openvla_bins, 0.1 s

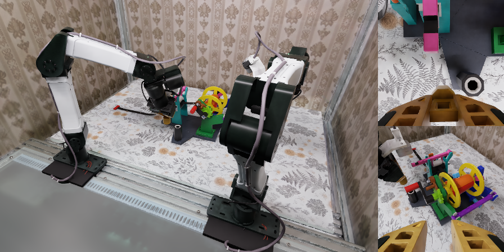R 164 -113 726, -57 -3 82, 77 -37 52, 23. L -89 -46 877, 16 47 87, 94 21 -28, 21. Camera 598, 0 -82 -58

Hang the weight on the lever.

128 128 128 128 128 128 63 128 127 129 128 128 129 0
